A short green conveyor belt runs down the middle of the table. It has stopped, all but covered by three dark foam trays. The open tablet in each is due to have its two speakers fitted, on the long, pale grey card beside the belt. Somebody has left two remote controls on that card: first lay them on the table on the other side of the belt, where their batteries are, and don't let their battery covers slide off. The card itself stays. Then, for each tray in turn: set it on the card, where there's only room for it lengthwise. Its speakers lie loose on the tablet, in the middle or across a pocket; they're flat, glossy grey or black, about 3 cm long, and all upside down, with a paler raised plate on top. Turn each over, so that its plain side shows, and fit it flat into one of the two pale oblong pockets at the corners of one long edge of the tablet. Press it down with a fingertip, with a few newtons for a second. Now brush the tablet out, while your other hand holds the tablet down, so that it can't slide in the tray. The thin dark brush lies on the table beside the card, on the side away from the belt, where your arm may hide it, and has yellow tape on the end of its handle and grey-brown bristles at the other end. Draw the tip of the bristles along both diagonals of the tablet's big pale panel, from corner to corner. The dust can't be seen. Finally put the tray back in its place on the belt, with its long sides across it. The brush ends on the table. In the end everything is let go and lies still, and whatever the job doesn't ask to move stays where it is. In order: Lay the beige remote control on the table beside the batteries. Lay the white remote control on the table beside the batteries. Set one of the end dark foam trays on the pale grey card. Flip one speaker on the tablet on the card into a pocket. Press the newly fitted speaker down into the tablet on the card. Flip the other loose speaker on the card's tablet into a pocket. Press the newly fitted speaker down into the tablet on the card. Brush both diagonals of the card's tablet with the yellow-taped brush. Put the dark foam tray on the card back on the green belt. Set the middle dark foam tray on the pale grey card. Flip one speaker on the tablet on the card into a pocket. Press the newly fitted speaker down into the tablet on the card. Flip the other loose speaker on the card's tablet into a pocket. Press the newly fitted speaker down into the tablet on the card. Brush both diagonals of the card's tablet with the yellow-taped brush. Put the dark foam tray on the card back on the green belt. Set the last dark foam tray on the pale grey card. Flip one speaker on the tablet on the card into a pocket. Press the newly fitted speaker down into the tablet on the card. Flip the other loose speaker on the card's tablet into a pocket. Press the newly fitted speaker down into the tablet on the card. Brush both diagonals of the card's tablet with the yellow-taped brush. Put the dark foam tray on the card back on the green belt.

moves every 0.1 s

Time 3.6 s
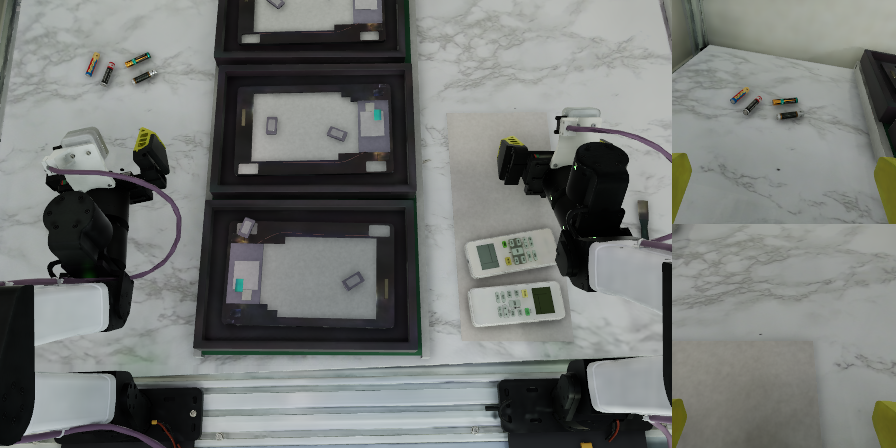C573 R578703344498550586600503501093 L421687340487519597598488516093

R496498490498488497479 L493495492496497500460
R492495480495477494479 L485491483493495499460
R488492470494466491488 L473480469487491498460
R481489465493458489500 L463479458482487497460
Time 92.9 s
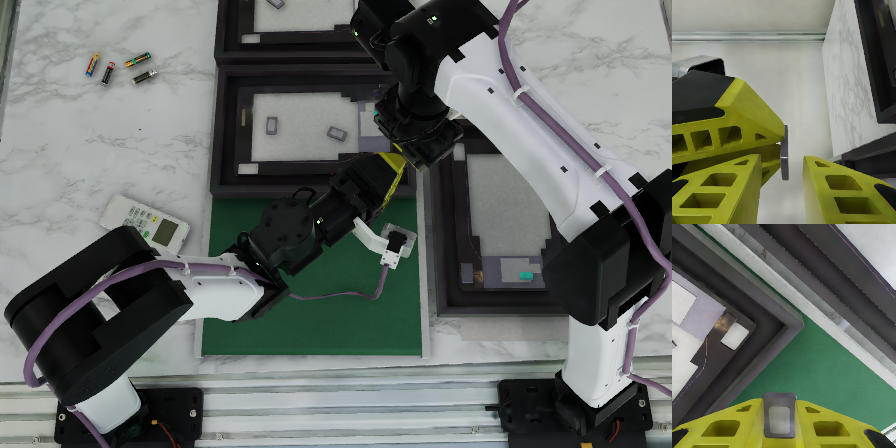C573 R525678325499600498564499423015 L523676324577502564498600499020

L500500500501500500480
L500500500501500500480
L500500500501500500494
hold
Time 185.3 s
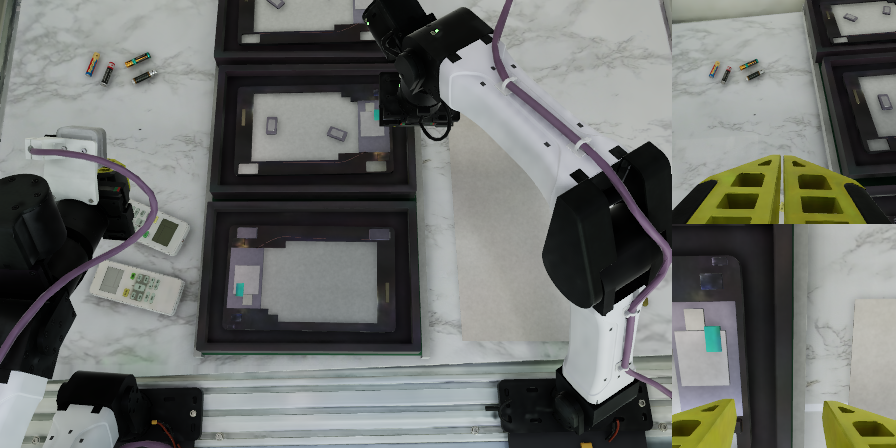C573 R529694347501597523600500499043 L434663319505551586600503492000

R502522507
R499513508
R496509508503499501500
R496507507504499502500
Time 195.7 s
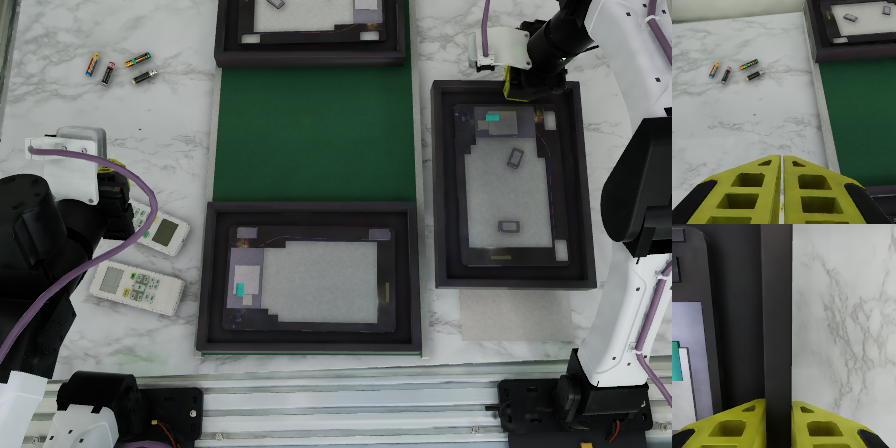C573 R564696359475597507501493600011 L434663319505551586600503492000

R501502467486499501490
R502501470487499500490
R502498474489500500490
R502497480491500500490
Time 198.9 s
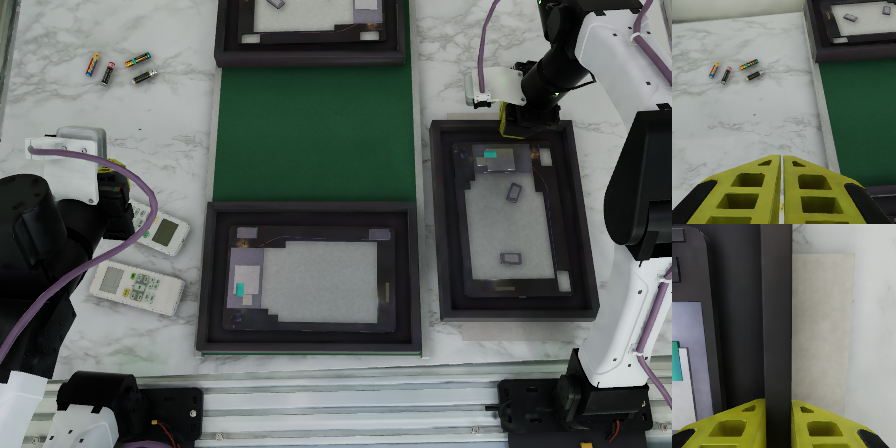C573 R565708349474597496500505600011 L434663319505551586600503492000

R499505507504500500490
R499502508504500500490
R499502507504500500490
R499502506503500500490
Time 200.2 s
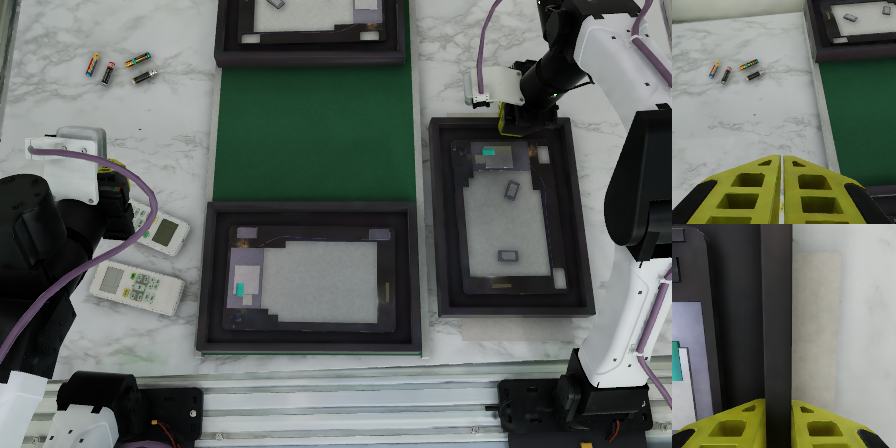C573 R565709351474597499500501600011 L434663319505551586600503492003

R500506499 L529500494495503481520
R500506500500500499514 L546500490492504469515
R500504501500500499512 L556499487490505461500
R500502502501501500510 L560499485488505457500
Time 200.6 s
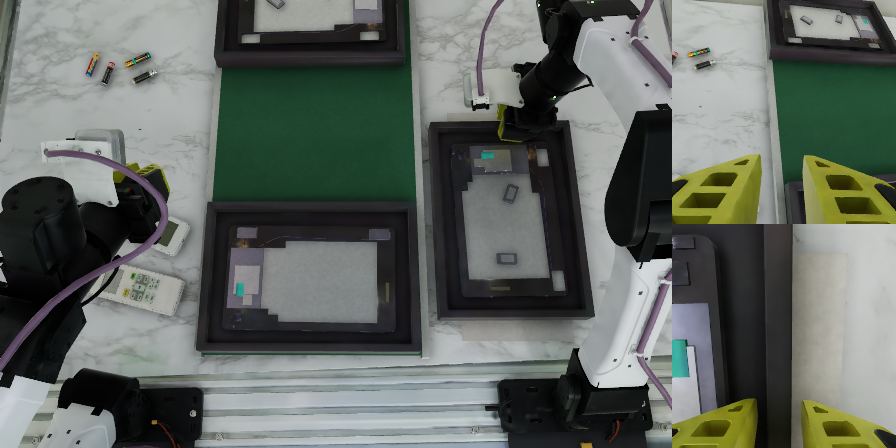C573 R565710351474596499500501600022 L445663317520551584598482488020

R502504502 L561499485487504454500
R502497502 L562499486486504453500
R502491503 L562501487486504453500
R503482503 L562502487485504453500
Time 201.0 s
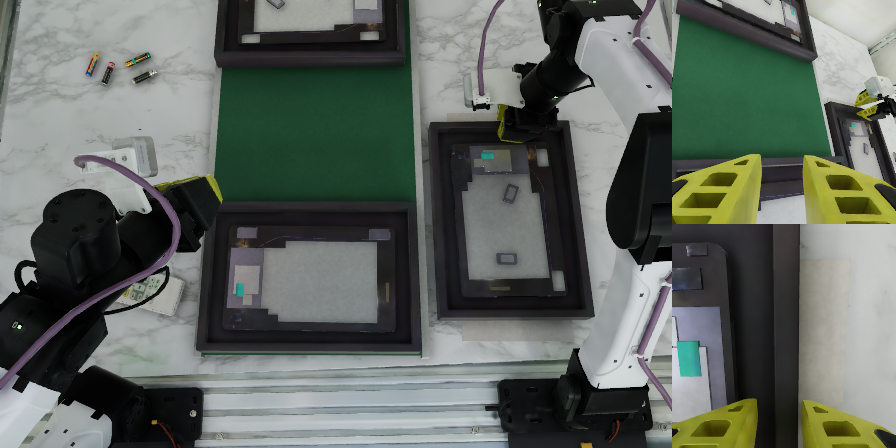C573 R564708350473596498500502600022 L466662312549544575577438486020

R503473505 L562498488486503452500
R503464503501507497511 L561495490487503452500
R503461499499513497511 L561493491487503452500
R504472491496525496507 L562494496488502452500
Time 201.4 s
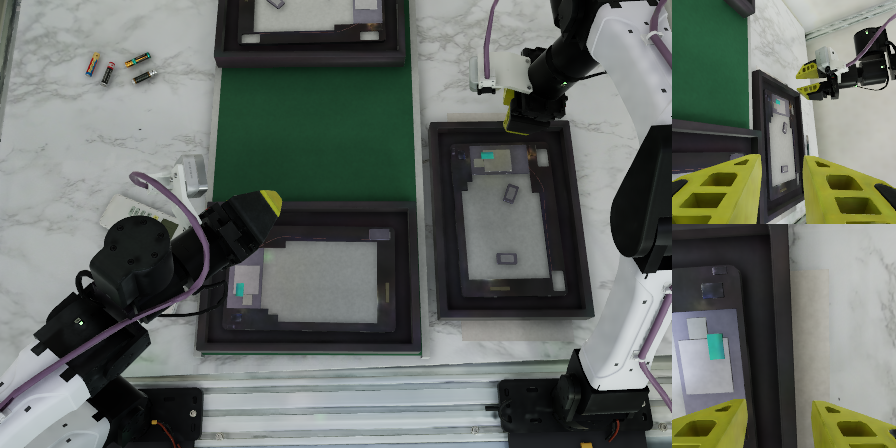C573 R564697350473596501508501600032 L487666307570530565544410494020

R505484487494535494500 L565493501490501451500
R505496484493541493500 L558500512494498459500
R505505483492545492500 L549502521498496466500
R505508487493546492500 L531492522503495473500
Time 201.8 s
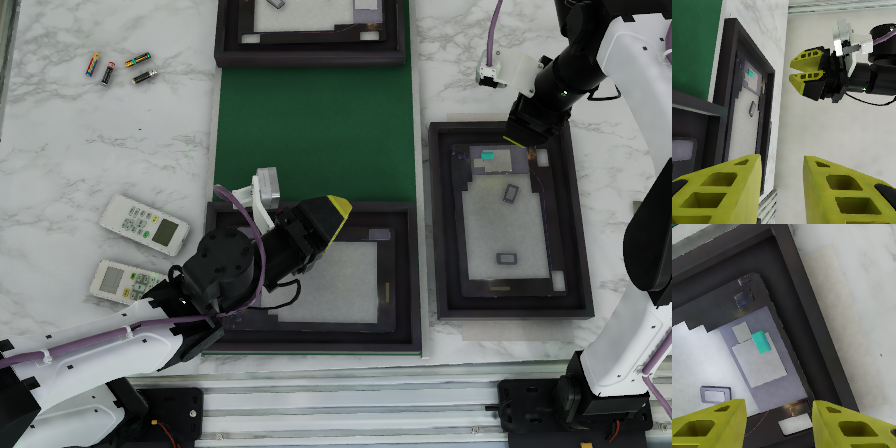C573 R564693342475597501539509592033 L506678308577522559521403508020

R506507494496547491500 L519481519506495478500
R507505498498547491500 L510469513508496482500
R507504498498548491500 L506470508507497487500
R507504498498548490500 L503480503504498492500
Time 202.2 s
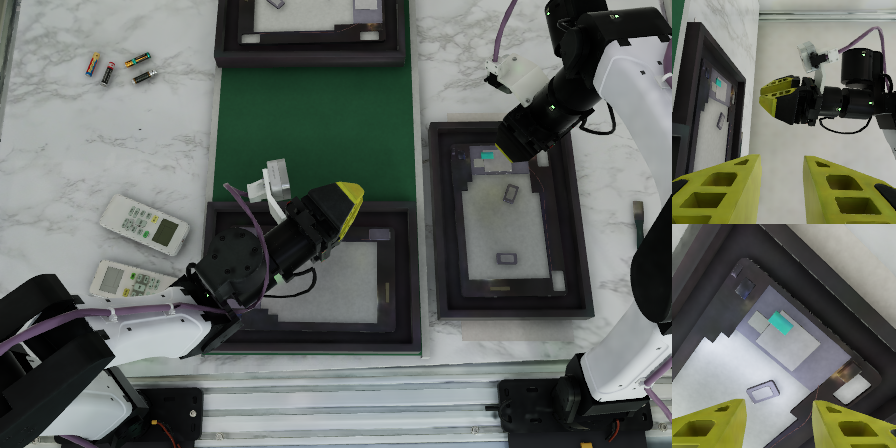C573 R565693334482598501578514561033 L510676313578507563506400504020

R507505497498548490500 L502490502502499496500
R507505497498548490500 L502494502501499497500
R508505496498548490500 L502495501
R508505496498548490500 L502497501
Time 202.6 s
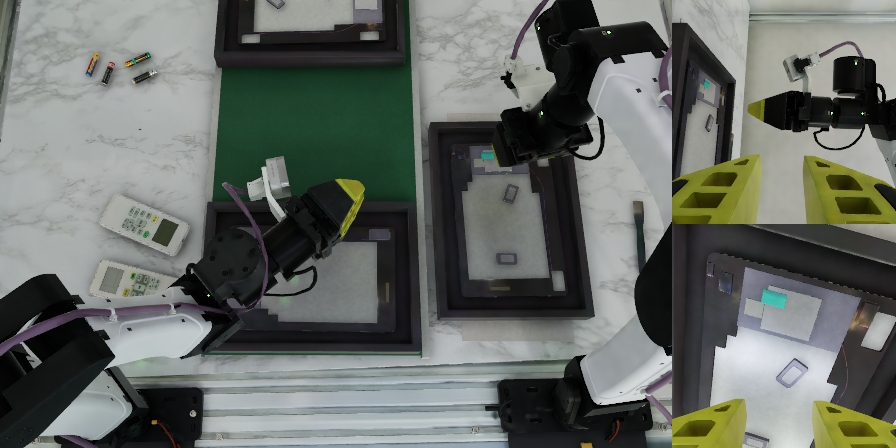C573 R564693329487599500597512519033 L511673313578504563503400502020

R508507494498548489500
R508514492497546489500 L501502501
R509521491497545489500 L500502501
R509526497498533491500
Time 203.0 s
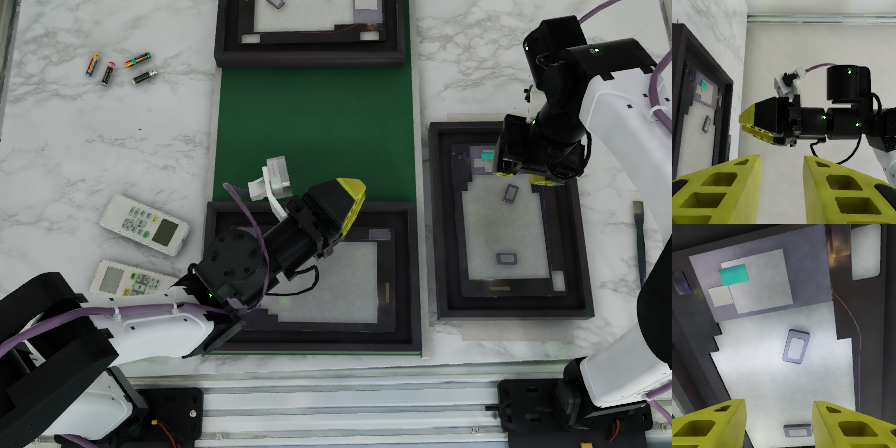C573 R564696322493600496597506476033 L511673313577503564502400502020

R508528505502522492500
R507520514505512493500
R506514516506506493500
R505508517506503494500
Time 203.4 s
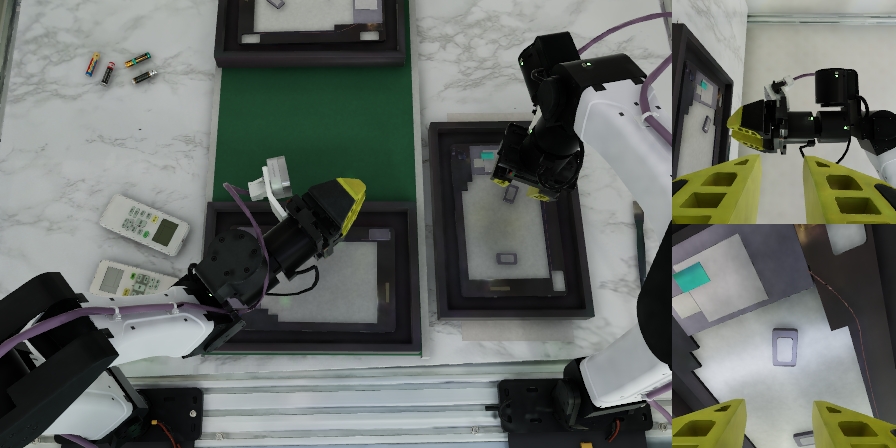C573 R565700321494600495593504463033 L511673313577503564502400503020

R506508515505501494500
R506508514504500494500
R506508513504500494500
R505508511503499494500
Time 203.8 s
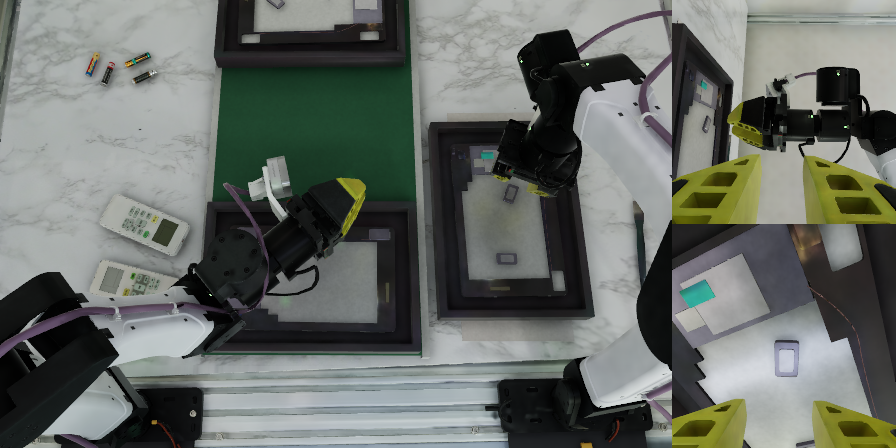C573 R565700323496600499592503462033 L511673313577503564502400503020

R504507508502499496500
R503507504
R502506501
R501504499
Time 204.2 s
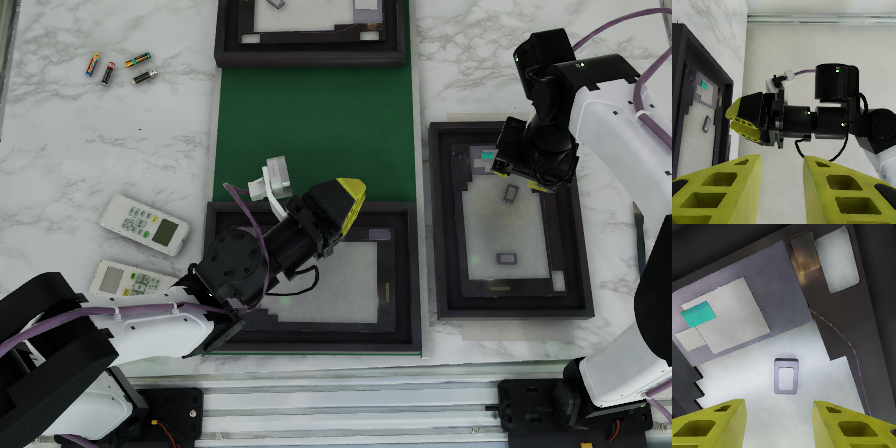C573 R566701325499600501593501462033 L511673313577503564502400503020

R501503498
R500501498
R500501498
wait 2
R501507499
R501512499499501500500
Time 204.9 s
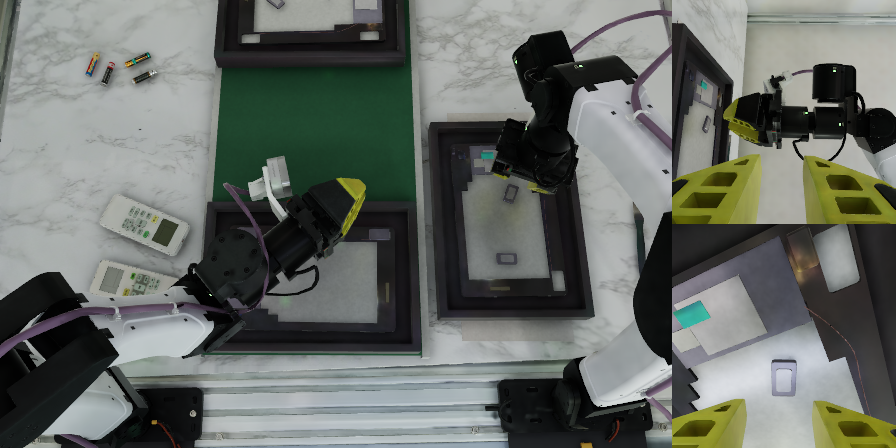C573 R566702325499600499593500462033 L511673313577503564502400503020

R501514500
R501510503
R501507504
R501506504
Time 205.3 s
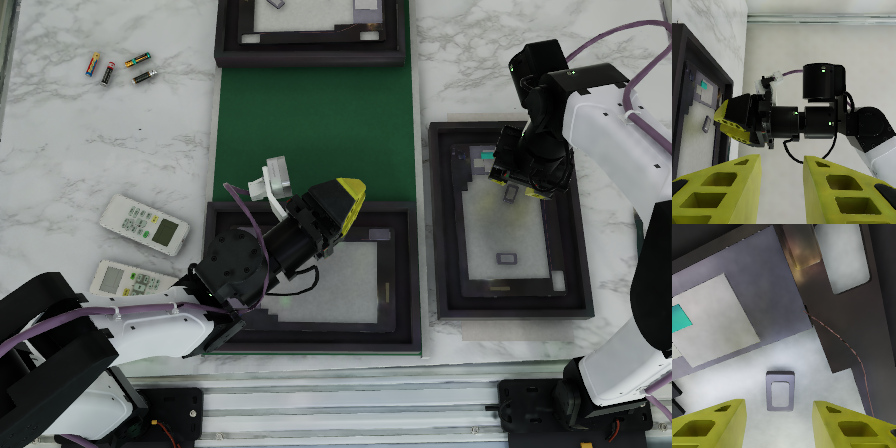C573 R566706324500600498593500462033 L511673313577503564502400503020

R501508503
R501507502
R501507502
R501507501
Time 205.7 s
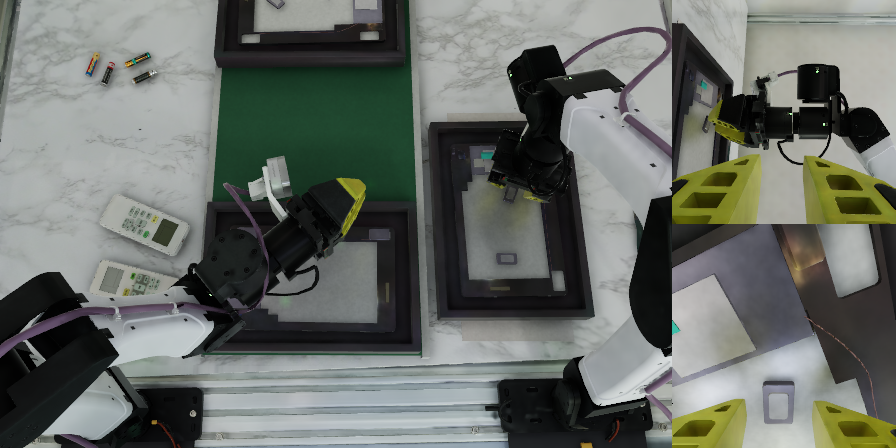C573 R567708324500600498593500462033 L511673313577503564502400503020

R500505501
R500503501
R500501503
R501500503
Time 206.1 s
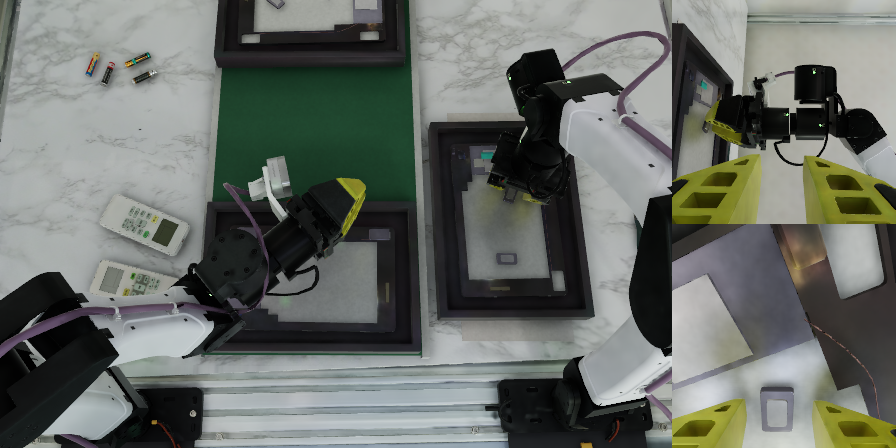C573 R567710324499600499593500462033 L511673313577503564502400503020

R501500502
hold
hold
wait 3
R500500500500500500476
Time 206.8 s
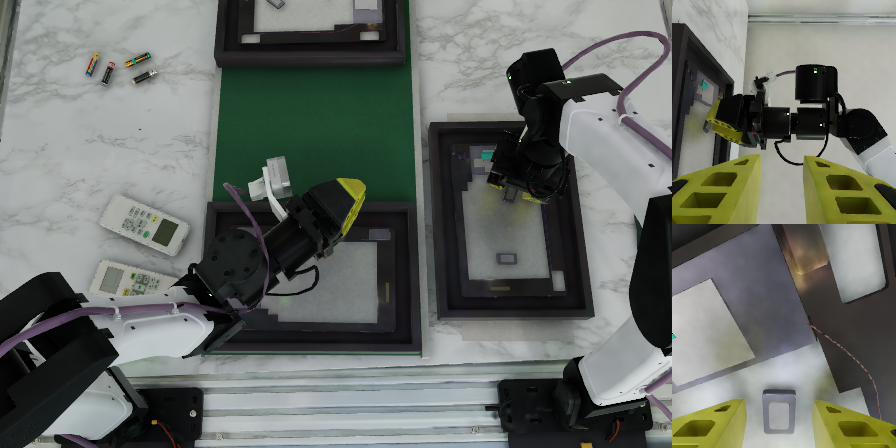C573 R566710324499600499593500463028 L511673313577503564502400503020

R500500500500500500476
R500500500500500500487
R500500500500500500495
R500500500500500500495
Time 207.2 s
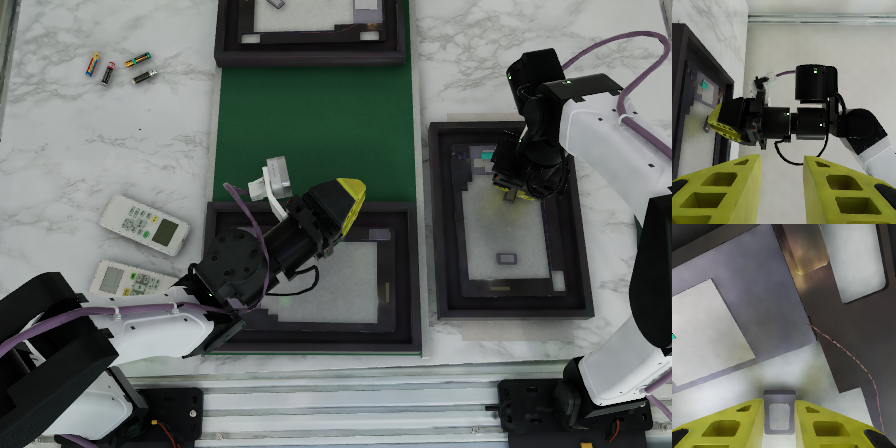C573 R566710324499600499593500463015 L511673313577503564502400503020

R500500500500500500495
R500500500500500500504
hold
R500490500 L506502505
R500480500 L513503510
R500463500 L519503515
R500448500 L521500517
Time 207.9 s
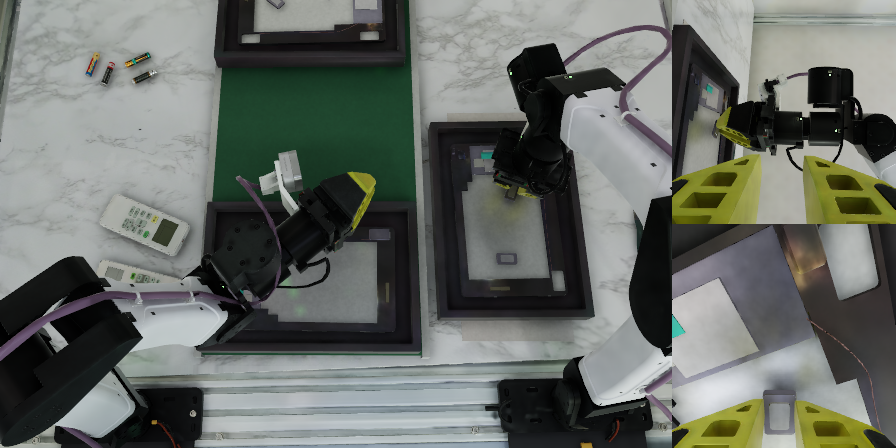C573 R566706325499600499593500462015 L515676317577506564504400504020

R485439503500507500500 L521499517
R471436502500513500500 L521499516
R454441502499522500500 L519499514
R443452499497527500500 L516499512
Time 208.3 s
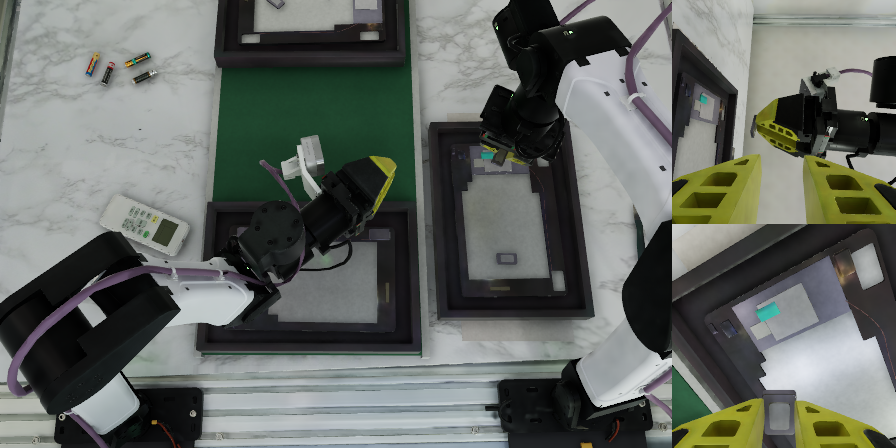C573 R559690331498600505589504455015 L521677322577505564504400504020

R442465498493532499500 L510497507
R445471498492535499500 L505497502
R454476492493531498500 L502497500
R463479484494525498500 L502497499
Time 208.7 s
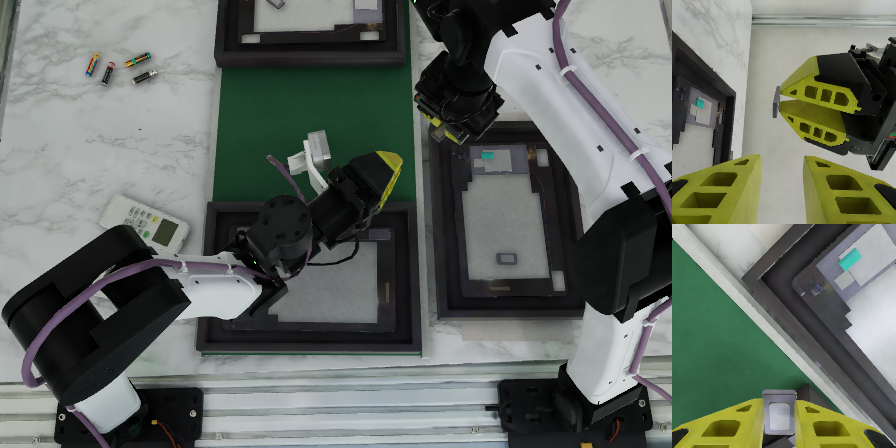C573 R536680335496600504573506432015 L523678324577505564503400504020

R476486477494518497500 L502497499
R484491476494512497500 L502497499
R493495481495508497500 L502497499
R498495487496505498500 L501496499
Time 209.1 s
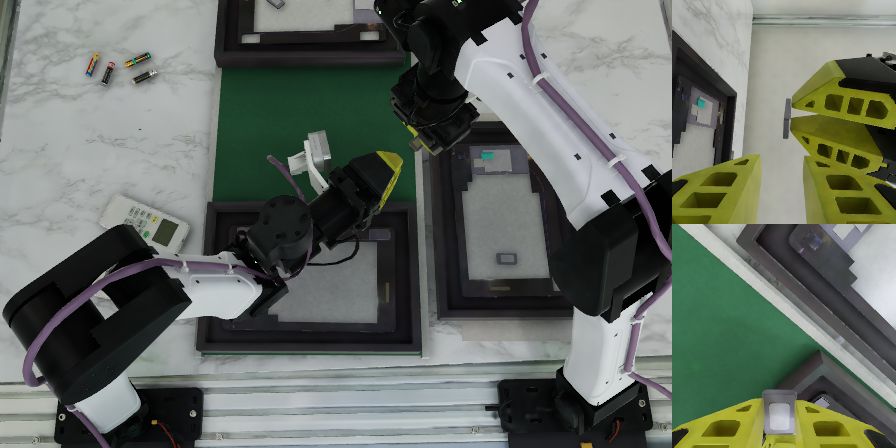C573 R530678331498600501565503424015 L523678324577505564504400504020

R501495492497503498500 L501496499
R501495493498502498500 L501496499
R501495493 L501496500
R501495493 L500496500
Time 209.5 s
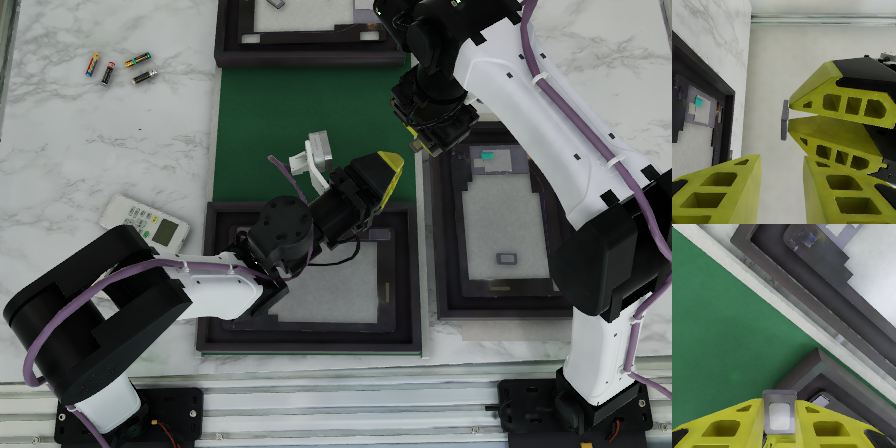C573 R530678330498600500564502423015 L523677324577504563503400503020

R501495494 L500497500
R500497496
R500498498
R501500499
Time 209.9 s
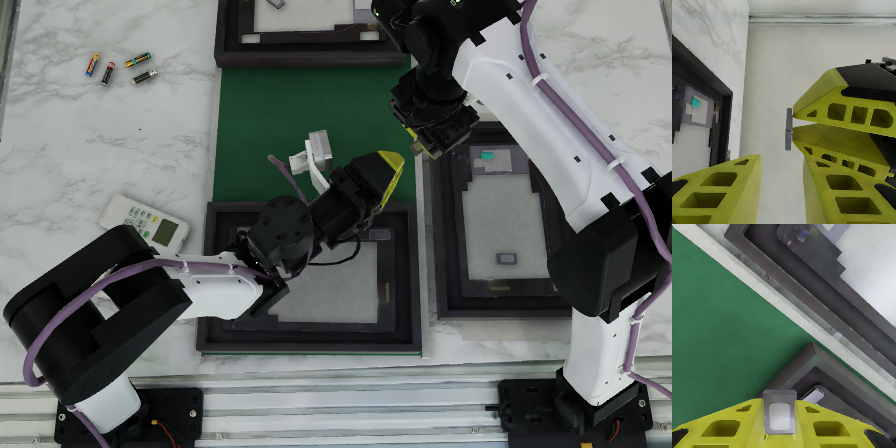C573 R530677329499600499563500423015 L523677324577504563502400503020

hold
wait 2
R496501498
R493501495
R491501494
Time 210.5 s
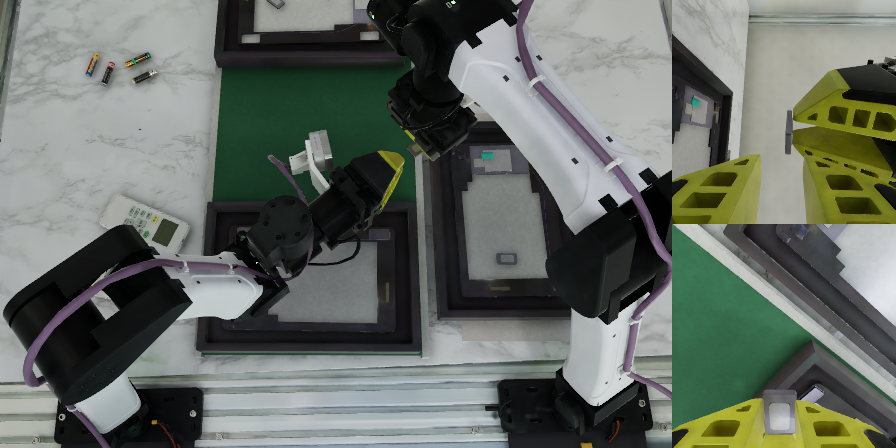C573 R529677328499600500564500423015 L523677324577504563502400503020

R492502495
R494502496
R494502496
R493502495
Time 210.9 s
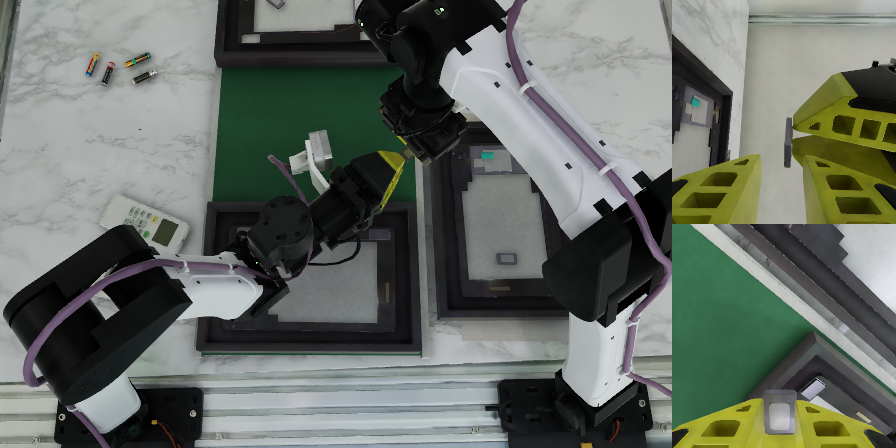C573 R527677327499600500564500423015 L523677324577504563502400503020

R493502495
R496502497
R498502499
R500502500
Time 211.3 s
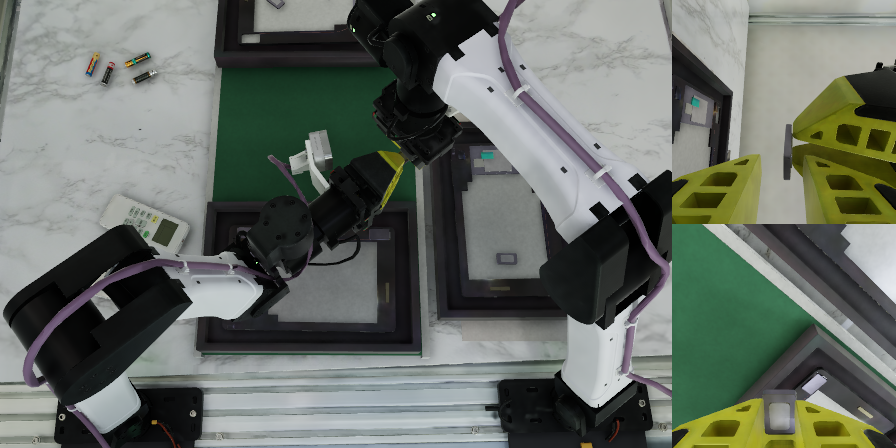C573 R525677326500600500564500423015 L523677324577504563502400503020

R500502500
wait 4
R500502500
hold
hold
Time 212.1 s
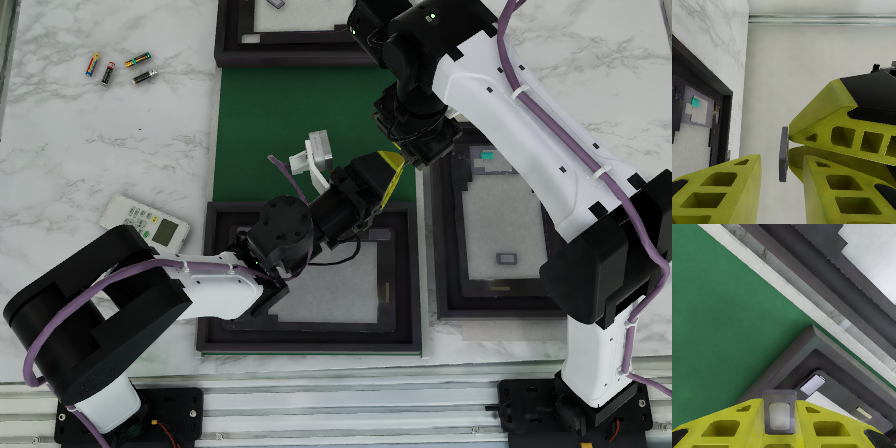C573 R525677325500600499564499423015 L523677324577504563502400503020

hold
hold
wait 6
L499500500500500500480
L500501500500500500480
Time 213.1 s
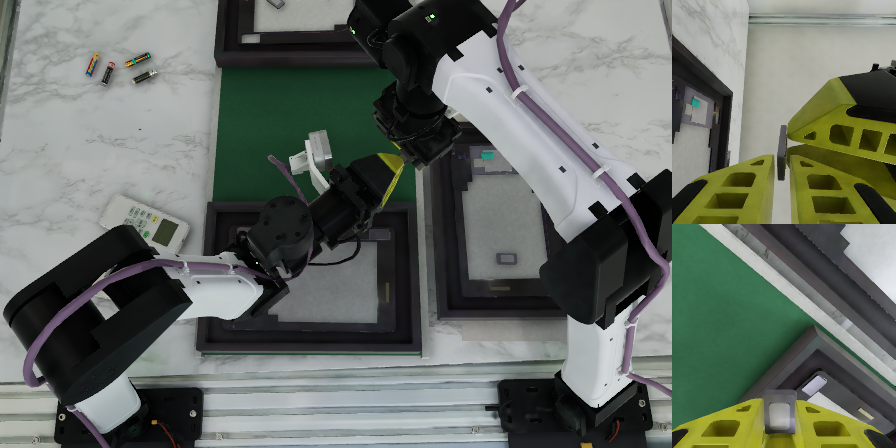C573 R525677325500600499563500423015 L523677324577504564503400503005

L500500500500500500494
hold
hold
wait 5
R500499500500500500521
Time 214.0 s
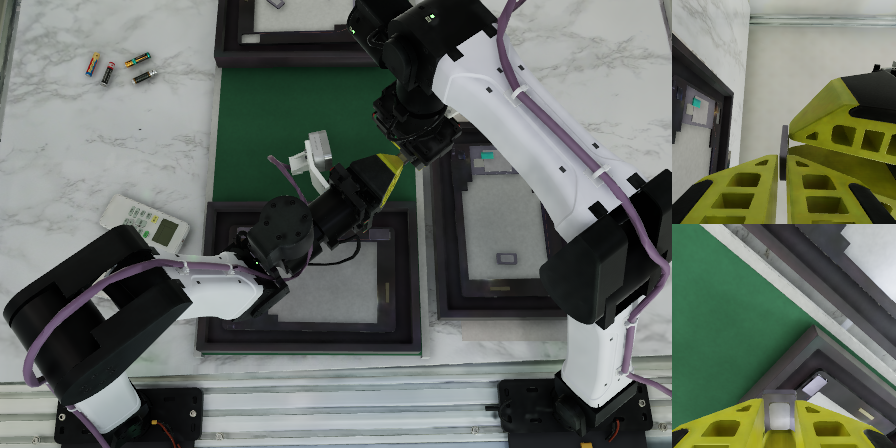C573 R525677326500600499563500423019 L523677324577504564502400503003

R500499500500500500521
R500499500500500500514
hold
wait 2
L500501500511500510498
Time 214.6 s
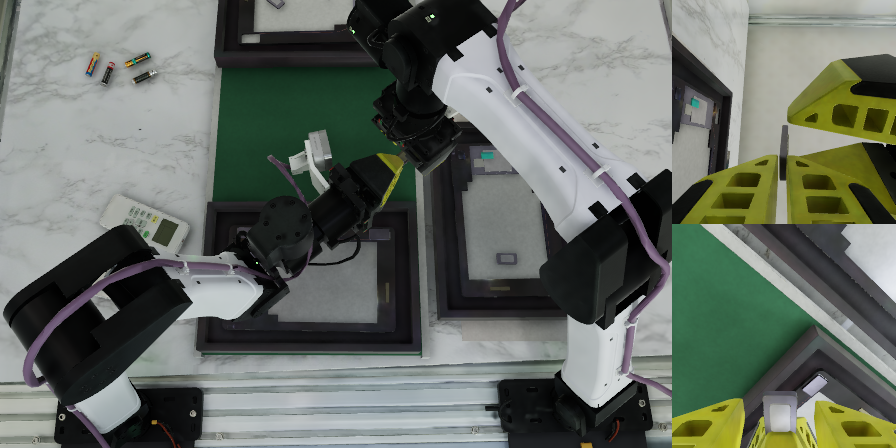C573 R525677326500600499563500423035 L523677324577504564503400502003

L500501500523500519498
R500500501 L500501500534500528498
R500500502 L500501500541500534498
R500500504 L500500500548500539498
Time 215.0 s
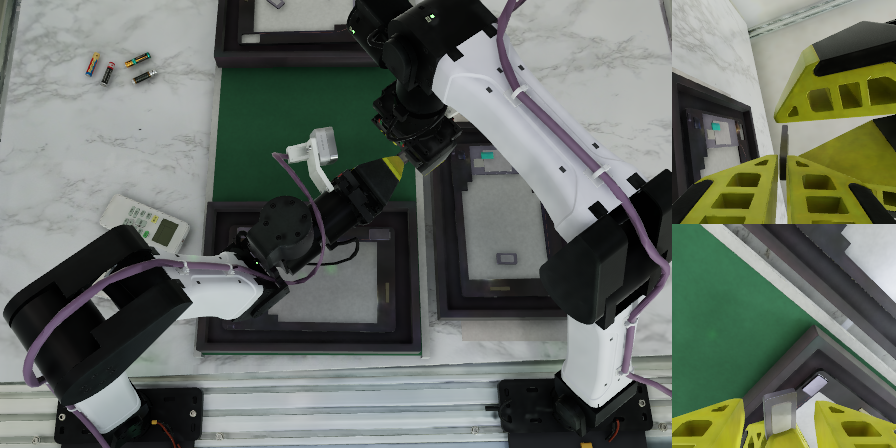C573 R525677326500600499563500423035 L523677324577504564528408472003

R500500505 L500501500552500543498
R501501505 L500500500558500548498
R501503503 L500500500562500552498
R501504502 L500501500566500555498
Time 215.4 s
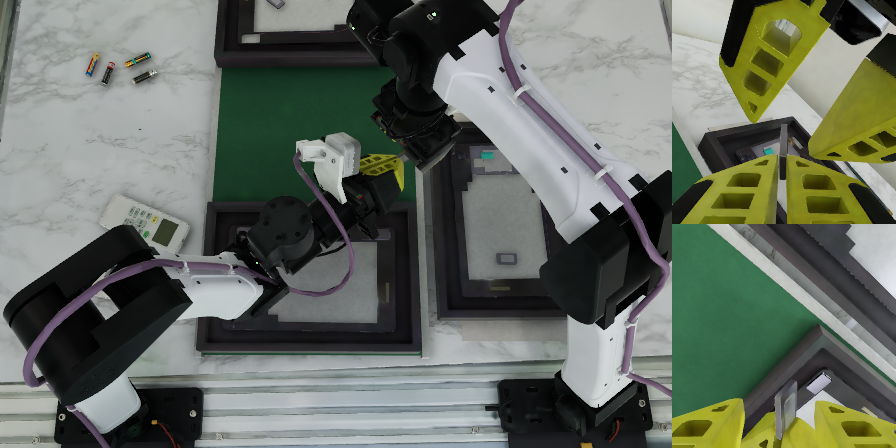C573 R524676326499600501563501423035 L523677324576503565559456433003

R501504501 L500500500569500557498
R501504501 L500500499569500557498
R501504501 L500500499569500557498
R501502500 L500500499565500554498
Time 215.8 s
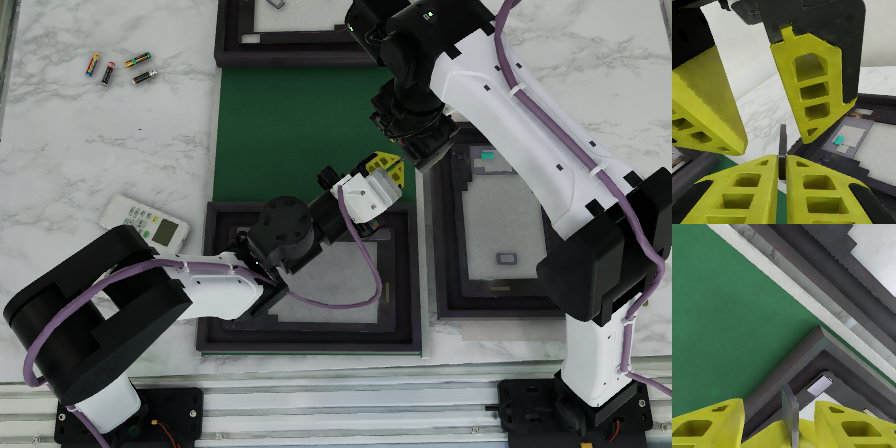C573 R524678327499600500563500423035 L523676325576503565559539429003

L500500499563500552498
L500500499558500548498
L500500499554500544498
L500501499549500540498
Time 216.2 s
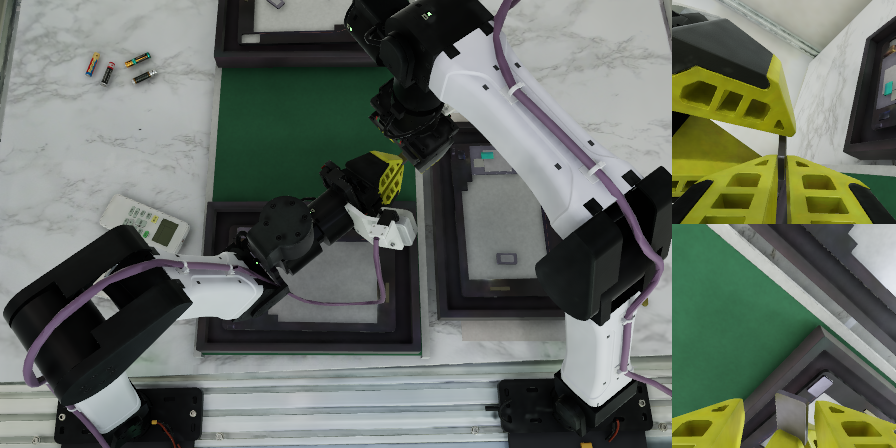C573 R524678327499600500563500423035 L523676325576502565526591467003

L500501499545500537498
L501501499531500526498
L501502499518500516498
L500502499508500508498
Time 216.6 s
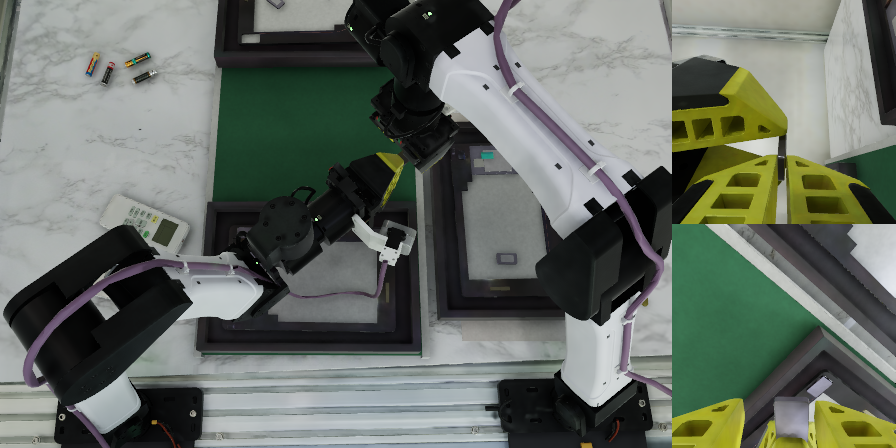C573 R524678327500600500564500423035 L523675324576501565502600497003

L500502499504500504498
L500502499
L500503499
L500502499
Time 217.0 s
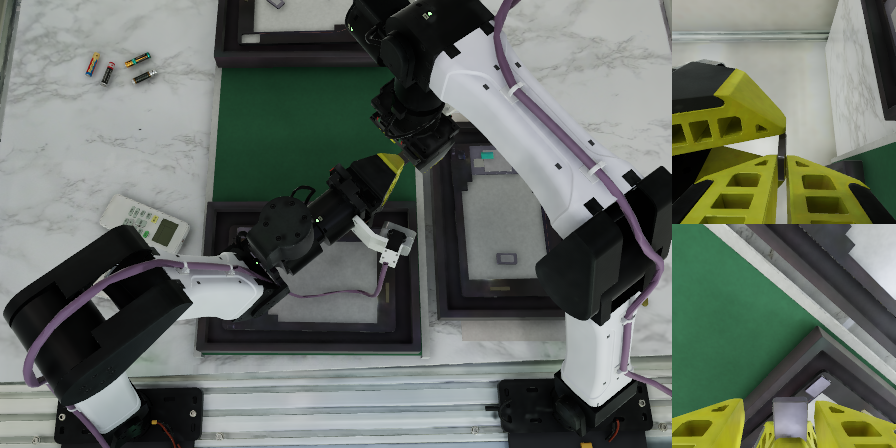C573 R524678326500600499564500423035 L523675324577501564499600500003

L500502500
L500502500
L500502500
L500502500
L500502500
L499502500
L499502500
L499502500
L499502500
L499502500
L500502500
L500502500
L500502500
hold
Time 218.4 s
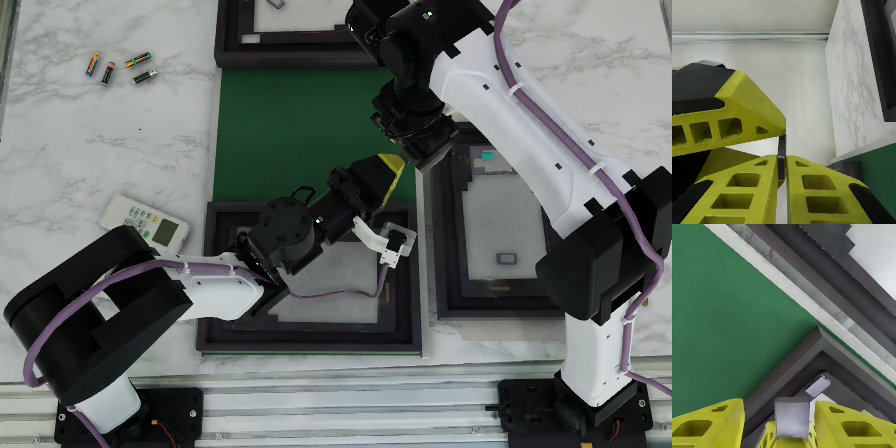C573 R524678327500600499564500423035 L523675324577501564499600499003

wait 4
R502499499
R504498497
R504498497
R503498496
R502498496
R502498496
R502498496
R502498496
R502498496
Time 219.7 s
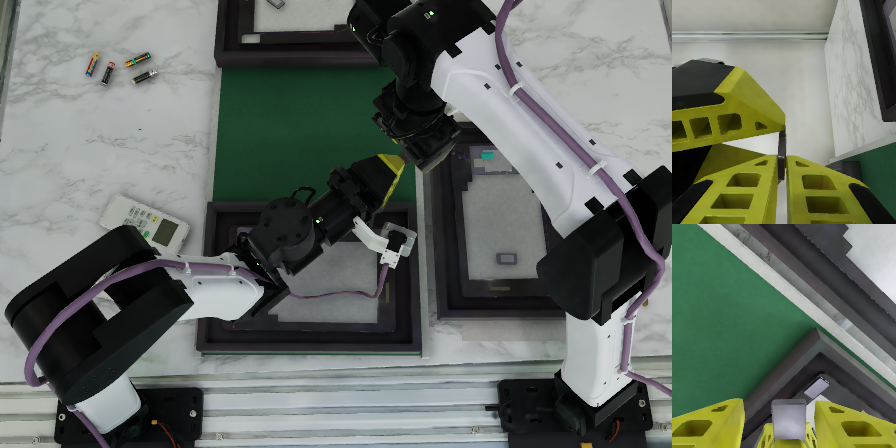C573 R525678326500600499563499423035 L523675324576501564499600499003

R501497497
R500496498
R500497499
hold
